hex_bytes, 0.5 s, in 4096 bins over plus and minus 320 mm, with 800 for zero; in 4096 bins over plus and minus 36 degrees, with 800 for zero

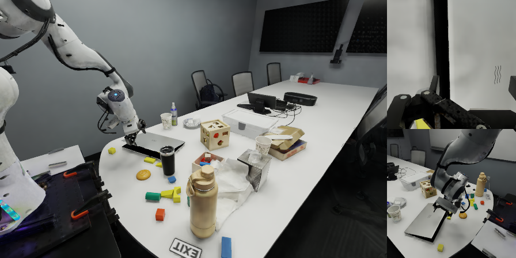R -322 482 853, 2 89 46, 44 -42 79, 88. Camera 585, -1 44 90, 100 1 0

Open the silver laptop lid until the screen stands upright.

7CF8268E48067FA7FC006
